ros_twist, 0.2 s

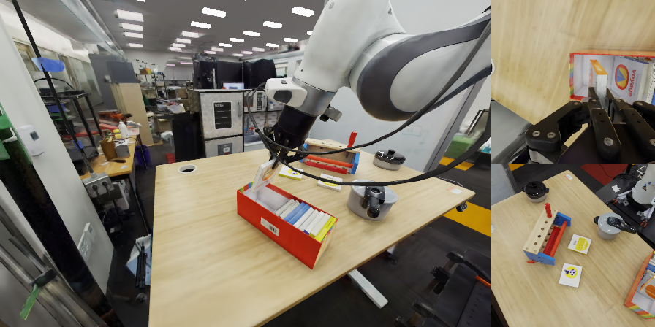R 559 367 199, 34 8 -94, -90 -25 -35, 13. Camera 241 647 406, 77 -46 -45, -50 -86 2

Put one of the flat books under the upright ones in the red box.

twist: {linear: {x: -0.002, y: -0.002, z: -0.090}, angular: {x: 0.00, y: 0.00, z: 0.00}}
gripper: {position: 0.000}
